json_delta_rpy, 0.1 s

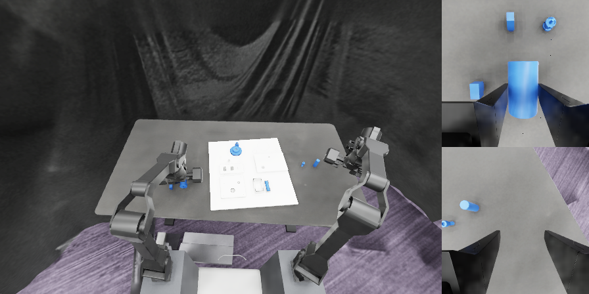R 358 -485 120, 28 -19 -94, -55 -84 0, 50. L 343 209 54, 23 1 -97, 5 -100 0, 30. Camera -90 22 844, 62 2 -78, 0 -100 -2

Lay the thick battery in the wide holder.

{"right": {"grip": 0.58}, "left": {"position": {"x": 6.3, "y": -11.0, "z": 2.9}, "grip": 0.30}}
